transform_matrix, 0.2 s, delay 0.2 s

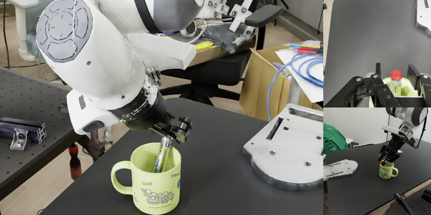R 371 191 120, 3 64 -77, 100 -5 -1, 44. Camera 658 -344 551, -41 74 -53, 87 49 0
matrix: 0.042 0.999 0.028 0.371 0.769 -0.050 0.637 0.191 0.638 -0.006 -0.770 0.120; gripper: 0.044

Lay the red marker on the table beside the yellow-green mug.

matrix: 0.041 0.999 0.030 0.372 0.771 -0.051 0.635 0.190 0.635 -0.003 -0.772 0.115
